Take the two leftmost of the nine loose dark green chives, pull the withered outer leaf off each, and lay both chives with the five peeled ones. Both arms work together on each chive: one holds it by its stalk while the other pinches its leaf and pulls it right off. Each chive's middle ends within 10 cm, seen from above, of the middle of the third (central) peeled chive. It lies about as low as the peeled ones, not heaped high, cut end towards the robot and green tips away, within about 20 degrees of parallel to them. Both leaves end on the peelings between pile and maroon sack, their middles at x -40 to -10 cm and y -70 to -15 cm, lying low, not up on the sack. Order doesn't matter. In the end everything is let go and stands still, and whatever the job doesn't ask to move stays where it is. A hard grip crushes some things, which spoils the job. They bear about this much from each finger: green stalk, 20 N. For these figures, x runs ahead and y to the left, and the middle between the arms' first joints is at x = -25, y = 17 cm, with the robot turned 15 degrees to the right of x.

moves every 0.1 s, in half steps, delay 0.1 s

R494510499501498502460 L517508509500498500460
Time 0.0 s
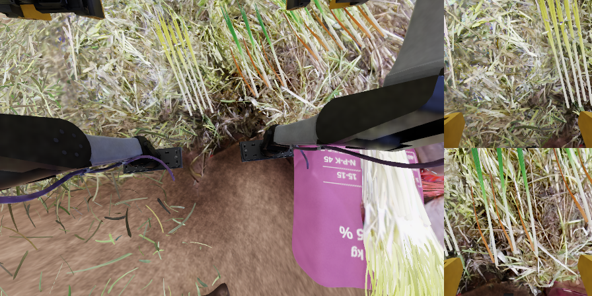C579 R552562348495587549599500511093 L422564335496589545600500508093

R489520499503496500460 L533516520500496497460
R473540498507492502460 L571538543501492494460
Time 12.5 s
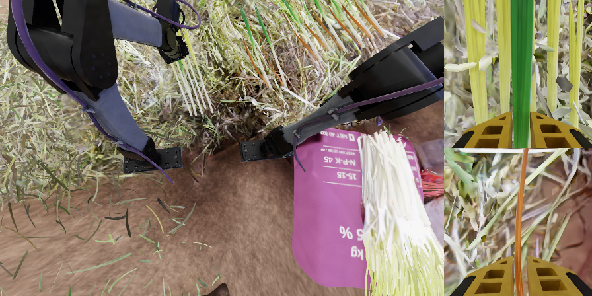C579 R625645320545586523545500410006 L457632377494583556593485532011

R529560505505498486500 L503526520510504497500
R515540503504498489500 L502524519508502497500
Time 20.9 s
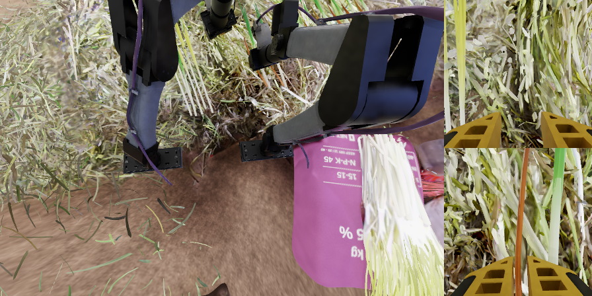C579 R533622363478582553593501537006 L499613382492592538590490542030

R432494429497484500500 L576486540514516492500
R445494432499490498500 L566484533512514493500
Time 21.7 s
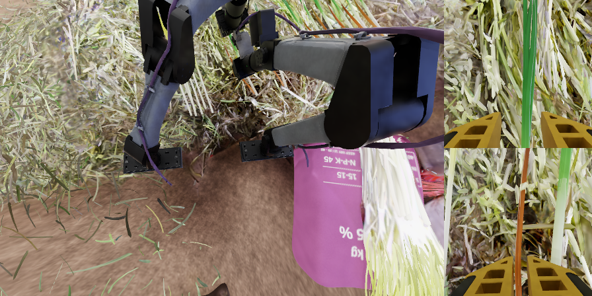C579 R518622353470582549588503547006 L511615389499590544593484534030

R511496481 L504486499
R511496481 L504486499
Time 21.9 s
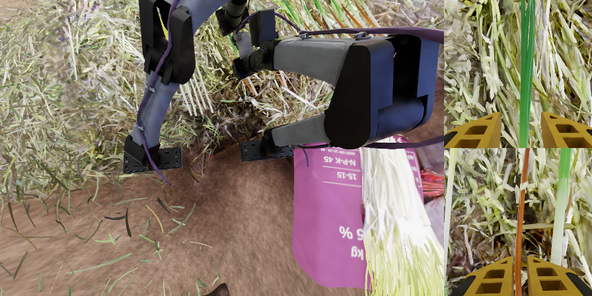C579 R518622353470582549588504547006 L511614390499589545593484534030

R512498486 L504488499
R509496493 L503492498
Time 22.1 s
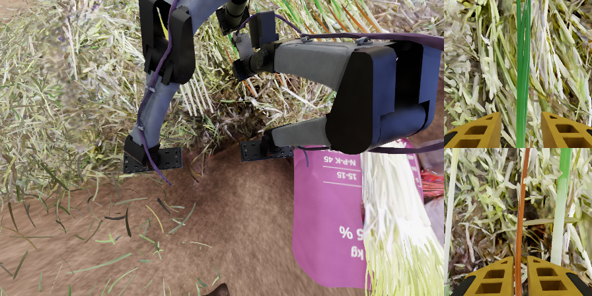C579 R518622351471582549588503548006 L512613390500589545593483533030

R507496499 L500498497
R504498502 L498502497
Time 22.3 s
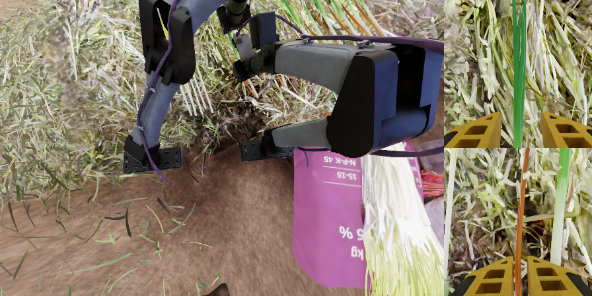C579 R519622351472582549588502547006 L512612390500589546593483533030

hold
hold
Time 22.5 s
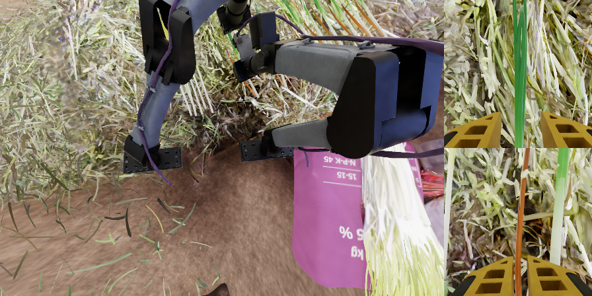C579 R519622351472583549588502547006 L512613389500589545593484532030

hold
hold
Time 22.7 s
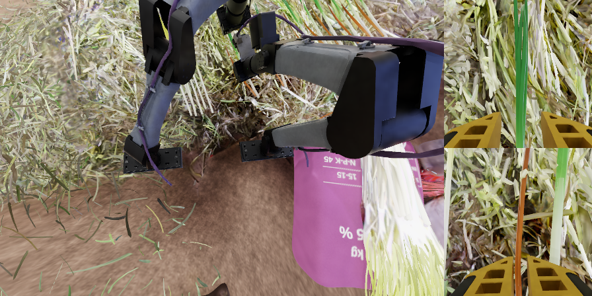C579 R519622351473583549588502547006 L512613389500589545593484532030

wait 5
L504508502500502500500
L508514504
L514528505497506502500
L519538505498508504500
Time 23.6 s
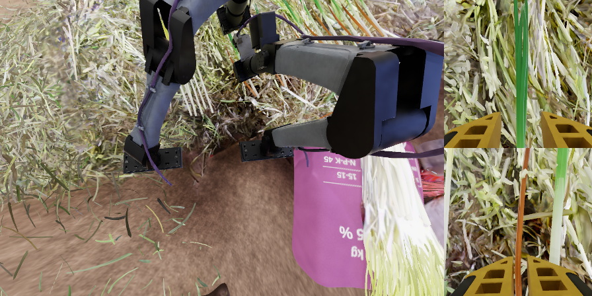C579 R519622351473583549589502547006 L512614389500589545593484532030

L516544505496506505500
L513542500495506504500
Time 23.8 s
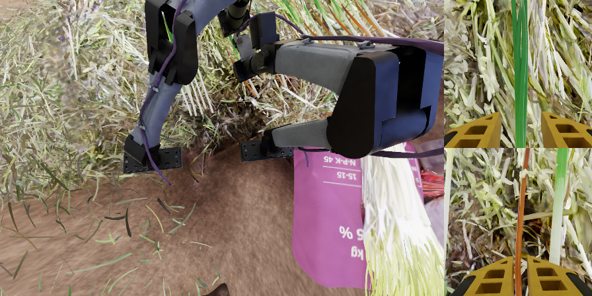C579 R519622351473583549589502547006 L513617390499590543594486531030

L511536501497504502500
L507530502497502502500
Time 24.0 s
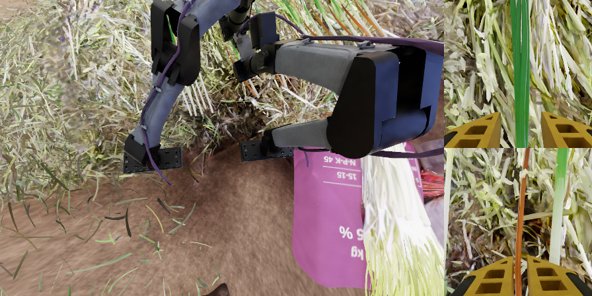C579 R519622351473583549589502547006 L513621390498591542595488530030

L507520502
L507518502
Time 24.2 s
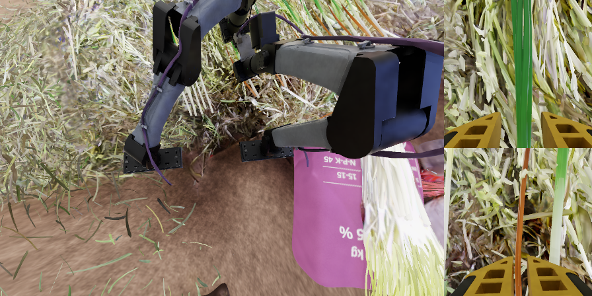C579 R519622351473583549589502547006 L513623389497591541595490530030

L507518502
L507518502
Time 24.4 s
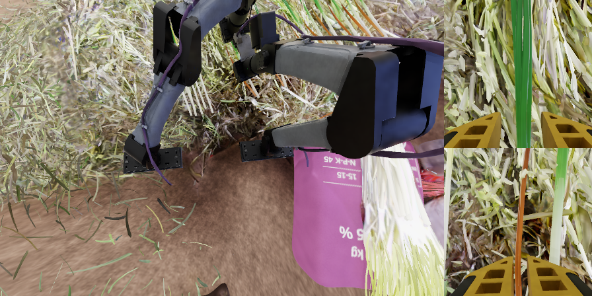C579 R519622351473583549589502547006 L513623389497591541595490530030

L507518502
L507518502
L507518502
L507518502
L507516502
L507516502
L507516502
L505514504
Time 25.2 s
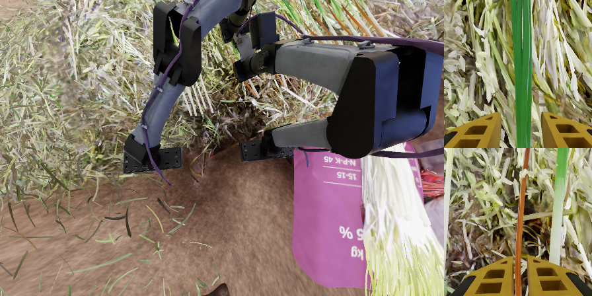C579 R519622351473583549589502547006 L513623389497591541595490530030

L505514504
L507514502
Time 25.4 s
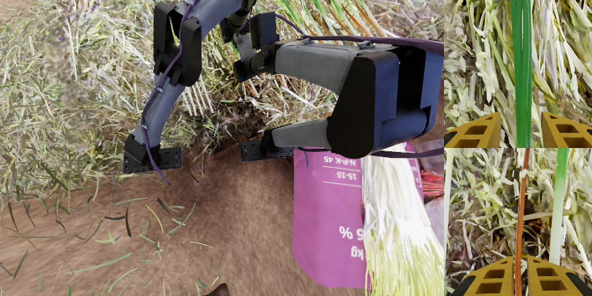C579 R519622351473583549589502547006 L513623389496591541595490530030

L507514502
L505514504
L505514504
L507514502
L505514504
L505514504499500498479
L507514502499500498479
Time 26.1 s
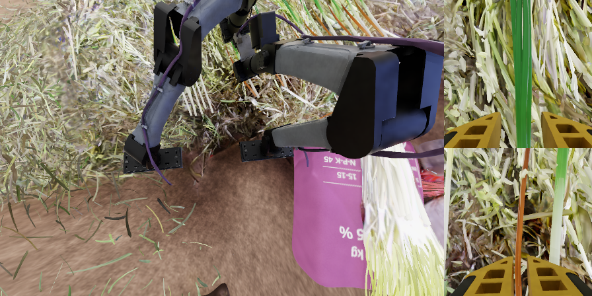C579 R519622351473583549589502547006 L513623389495591541595491530025

L511514504499502496488
L508512501
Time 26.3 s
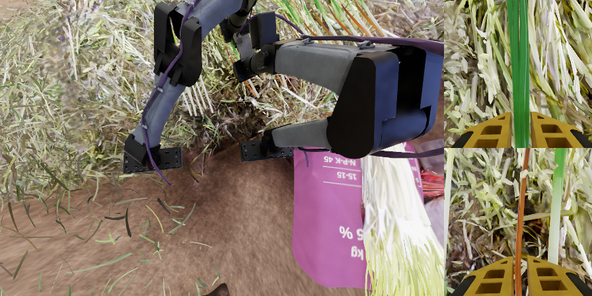C579 R519622351473583549588501547006 L513623390495591542595492530012

L508512501
L507512502
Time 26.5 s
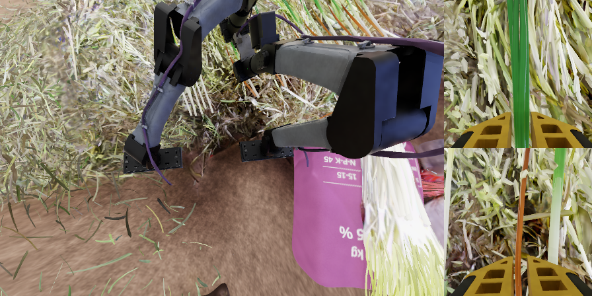C579 R519622351473583549588501547006 L513623390495591542595492530012

R502498496 L508512501
R503496490 L508512501
R509494475499500498500 L508512501
R512490460498500497500 L508512501
R519490440496500495500 L508512501
R524496420492500493500 L508512501
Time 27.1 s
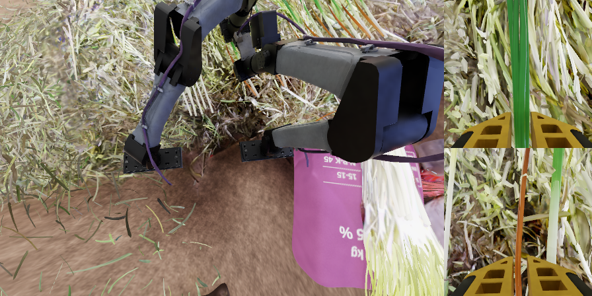C579 R519620350472582551588501547006 L513623390495591542595492530012

R530502411488500494500 L508512501
R533508406484502492500 L508512501
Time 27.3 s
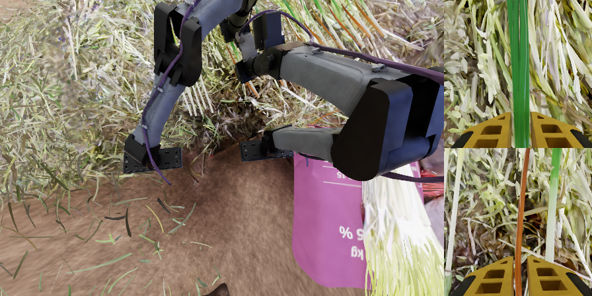C579 R520618347472581552588500547006 L513623390495591542595492530012

R542500410481502492500 L508512501
R548490415480504490500 L508512501
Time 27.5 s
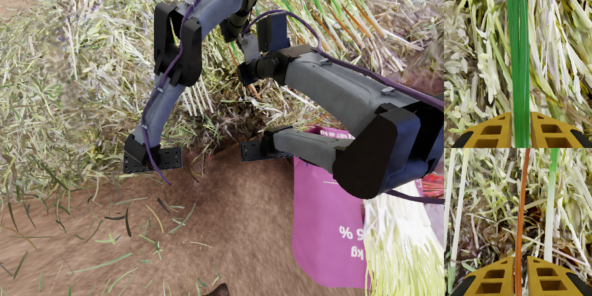C579 R521614342472580553588500547006 L513623390495591542595492530012

R571484435482516493500 L506506501
R591476458486528495500 L504500499
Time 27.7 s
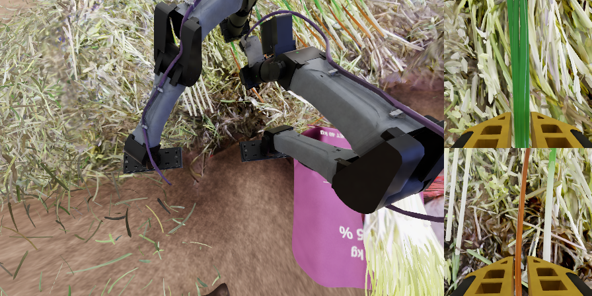C579 R524612338473581552589499546006 L513623390495591542595492530012

R615474485490544497500 L495478494
R621478500493550501500 L485458491
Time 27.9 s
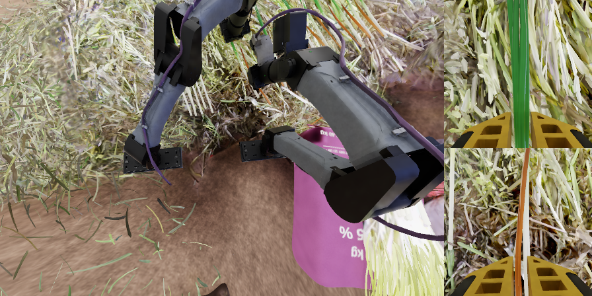C579 R532609337480581554593499537006 L513623390495591542595492530012

R600488499494542502500 L463440481500500497500
R573494497494532502500 L441424472503500498500
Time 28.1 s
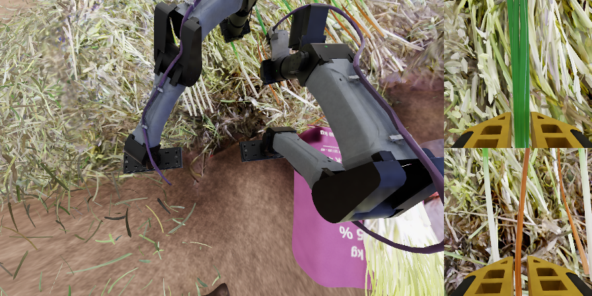C579 R542606339489581558598498521006 L513623390495591542595491530012

R533502490492514503500 L433418466
R512508486491504505500 L426414469504498499500
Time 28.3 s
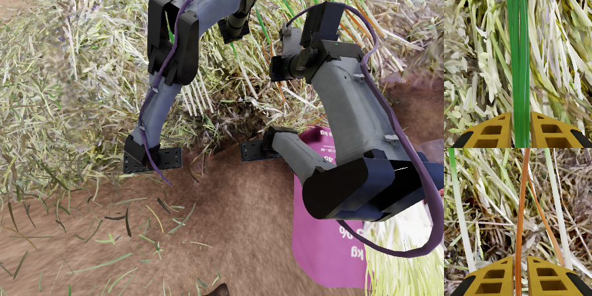C579 R548605340494580559599498513006 L513623389497590543595490529012

R502510483491502505500 L442414484506496498500
R499510483491500505500 L461412495509496495500
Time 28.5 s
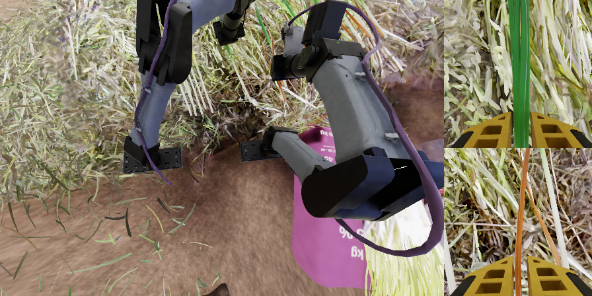C579 R549605341495580559599498512006 L508623385495591540596493528012

R497510482491498505500 L476412501511498494500
R497510482491498505500 L479412499511498494500
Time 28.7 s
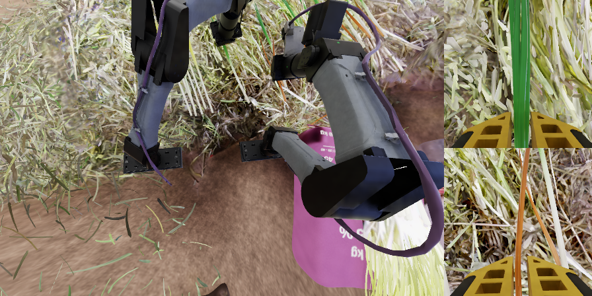C579 R549605341495580559599498511006 L505623385494592539595493529012

R498510484492498503500 L480412497511498494500
R497506490 L480412497511498494500
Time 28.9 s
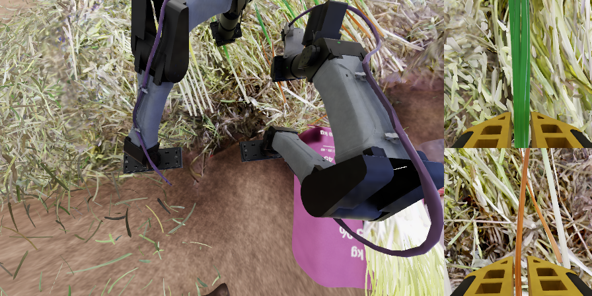C579 R549605339494582558599499511006 L505623385494592540596493529012

R498502494 L482414499511498494500
L485428497509498495500
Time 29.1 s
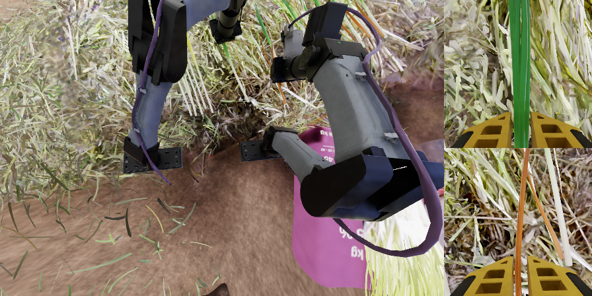C579 R549606339493582556599500512006 L505620385495591541595492529012

L488452494
L494480492
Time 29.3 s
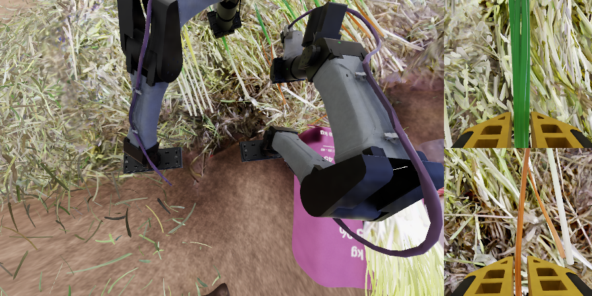C579 R549606338493583556599500512006 L504613386497590544595489529012

L497502492
L498512497
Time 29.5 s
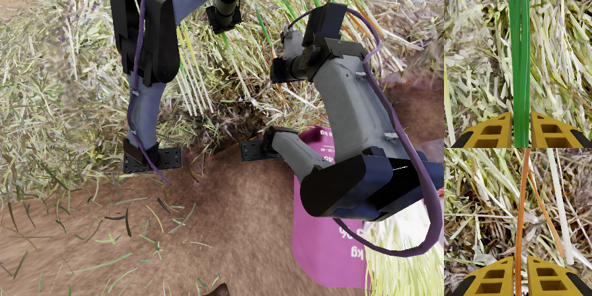C579 R549606338493583556599500512006 L503611385497589545595488529012

L499510498
L501506502
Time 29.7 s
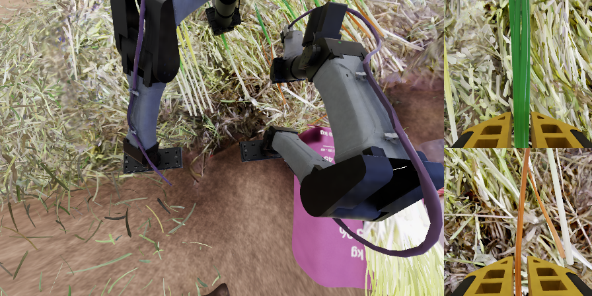C579 R549606338493583556599500512006 L503611385497590544595489529012

L502506503
L502504503
L502504503
L502504503
L502504503
L502504503
R518498501502510499500 L488504504
R534496502502520499500 L472506506504498502500
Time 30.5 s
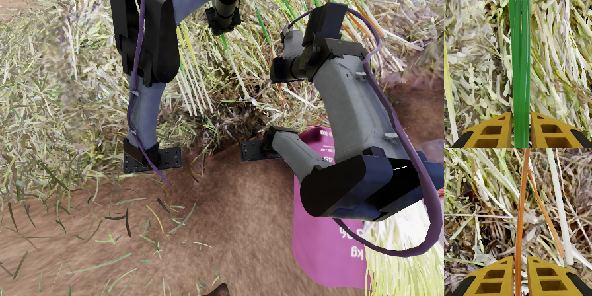C579 R549606338493583556599500512006 L503611384497590544595489529012

R573494499502544499500 L437508510510496503500
R603490499502564499500 L406500519517496502500
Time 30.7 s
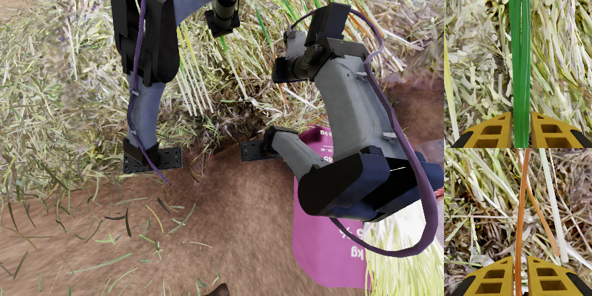C579 R550606338495583556600500509006 L502613384496590543595490529012

R634496490502580499500 L390480527527494499500
R650504485499588498500 L389464540536496497500
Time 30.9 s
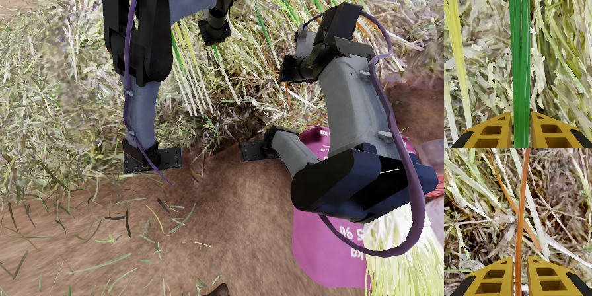C579 R559605338504582557600501491006 L492621382491592539595496531012

R664524474499590498500 L401472539539498498500
R674532470500590497500 L410486537537500499500
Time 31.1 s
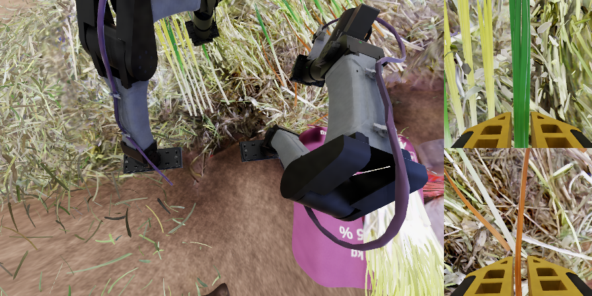C579 R571606336516583553595501468006 L481621382490590543594495533012

R680538465504588495500 L425500530533500497500
R682544463502586493500 L436502529530502497500
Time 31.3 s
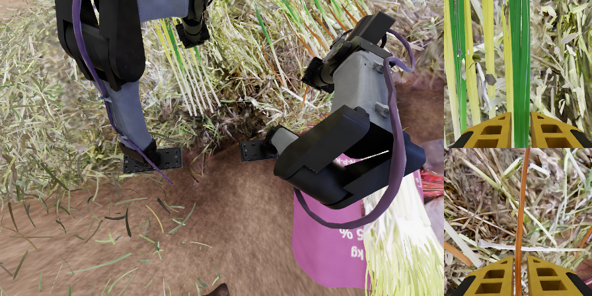C579 R585608333528584547585502447006 L473624382489588547594494533012

R673556465502580493500 L455498527528502496500
R670562468503574490500 L471494525525504493500
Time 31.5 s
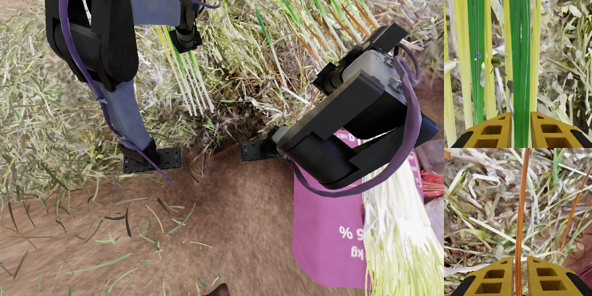C579 R598613329536585538571501429006 L467628382487587548594495534012

R651578479506556488500 L484494522522504493500
R635594489506540485500 L489498519519504493500
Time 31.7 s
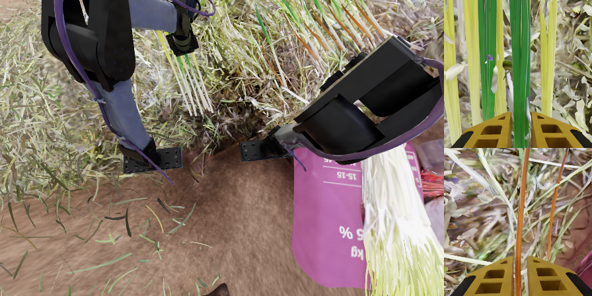C579 R609620326541586529557501418006 L464631382487586550594495534012

R614612498508522484500 L497502520518504491500
R596626499506512485500 L502506522518504491500
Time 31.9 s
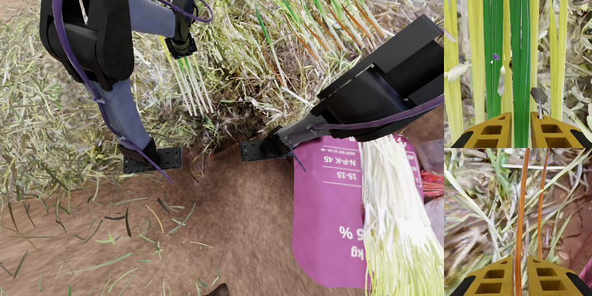C579 R619628325544586525549501413006 L462633381487585551594495533012

R570620499505506486500 L506506521515502491500
R547608502505502486500 L505508519514502492500
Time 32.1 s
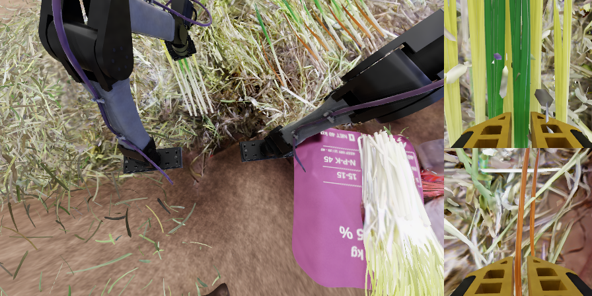C579 R626639324546586523545500411006 L462634382487584553594493533012

R528578506505498486500 L506506518509502493500
R515560506506498488500 L505508514507502492500
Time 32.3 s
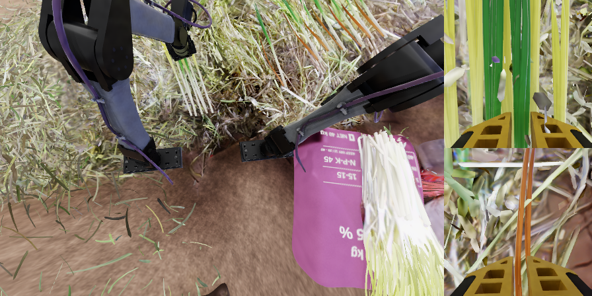C579 R629647324547585523544500410006 L462634383488582555594492533012

R504540502504498492500 L504506512505502494500
R496530498 L505508509504502495500
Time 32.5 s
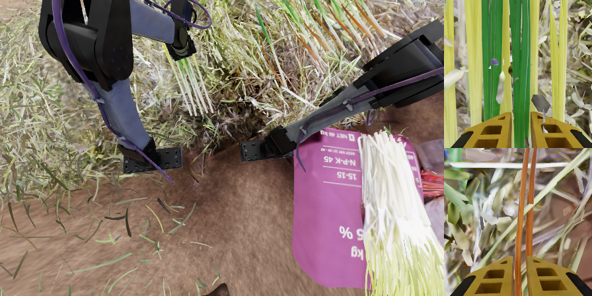C579 R631651325550583525545500411006 L462634383488582556594491533012

R491524495500500497510 L503510508504502495508
R485524491498500501510 L503510508504502495508
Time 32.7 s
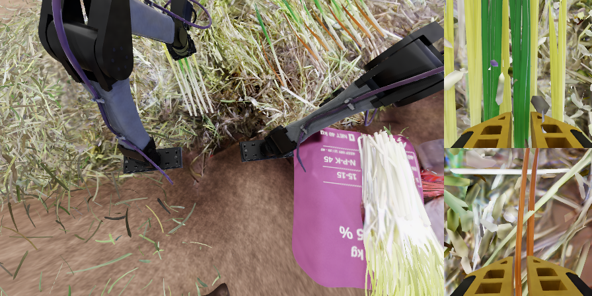C579 R633651326551582526545500411007 L462634383489582557594491532012

R481528489497500502507 L504510505502502496506
R477530487496500505500 L501510502
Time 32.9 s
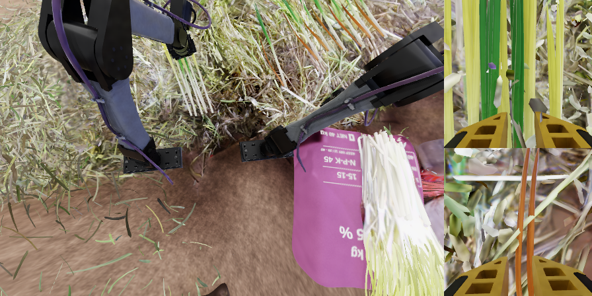C579 R633650326553581526545500411015 L462634384490581558594489532019

R477530487496500505500 L502508499
R480528487496500505500 L502504499
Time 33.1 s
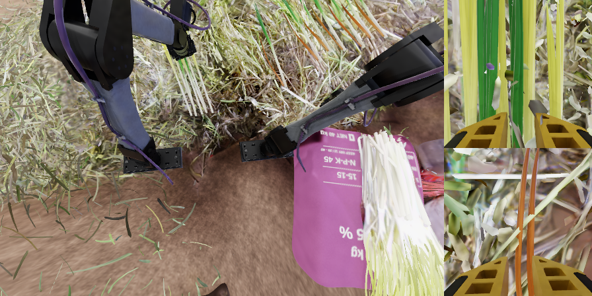C579 R632651325552581526545500411015 L462635384490581558594488532019

R489504493 L502494493
R499480498 L501486489
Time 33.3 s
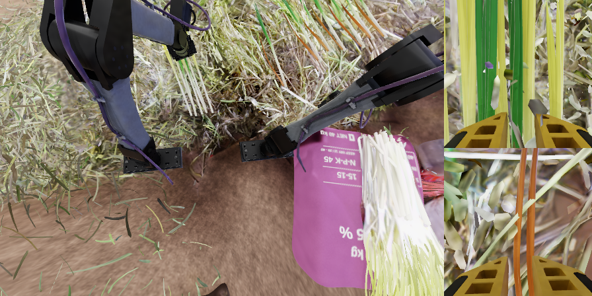C579 R631654324551583525545500411015 L463635384491581558594488531019

R500444500 L502464476
R498410501 L503440465
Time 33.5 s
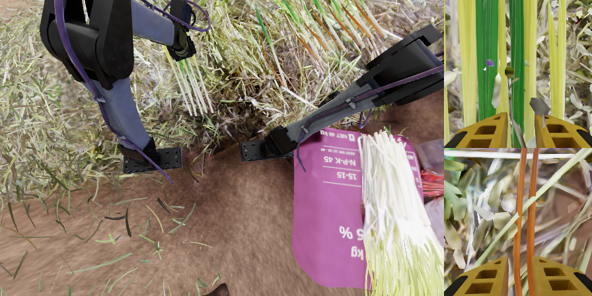C579 R630654324550583525545500411015 L462636384491581557594489532019

R497366502 L501402456
R496342505 L496370452
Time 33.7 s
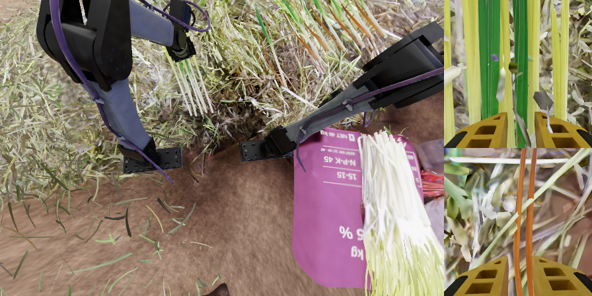C579 R630651324550583525545500411015 L462635382491582557594489532019

R494348505 L495358458
R484366499495500506500 L494364459
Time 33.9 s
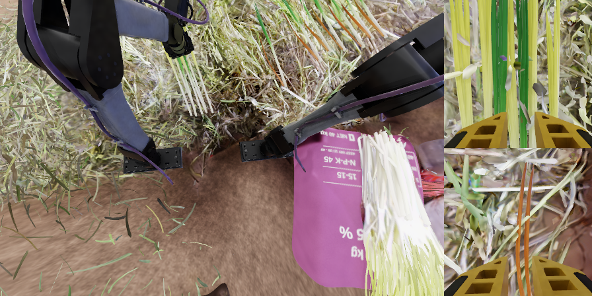C579 R632635325554580527545500411015 L461626379491581557594488532019

R475414491493502511500 L496398468
R471448489491502512500 L499422476
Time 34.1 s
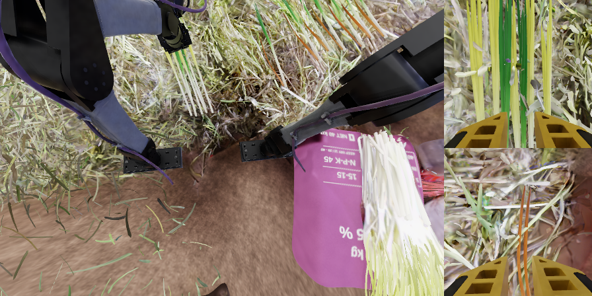C579 R633625326555579528545500411015 L460618377491581558594488531019

R471474492493500511500 L500446480
R480476497495500506500 L502456486
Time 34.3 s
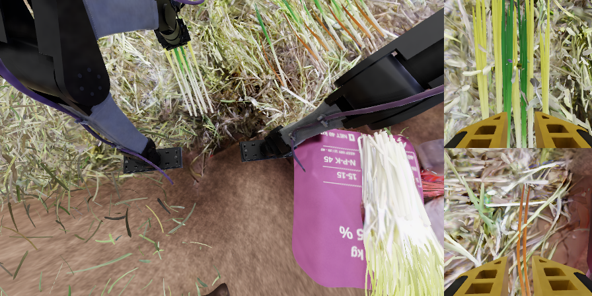C579 R631624325552581526545500411015 L460615376491582557594489532019

R490470503 L504452492
R496464508 L506450498506498498500
